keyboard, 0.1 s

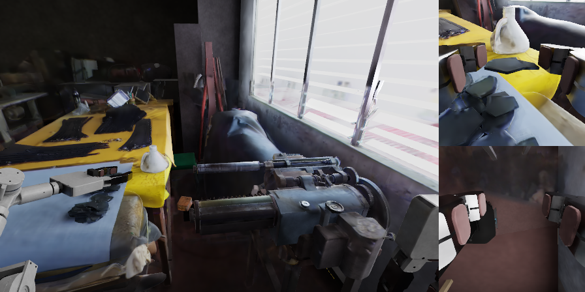R 446 522 314, 0 100 0, 100 0 -5, 101. L -483 515 910, 42 27 87, 89 6 -45, 83. Base. Head 0 23. Camera 599, 0 38 92, 100 1 0

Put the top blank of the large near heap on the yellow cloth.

L> d8 r3 w15 q3 x1
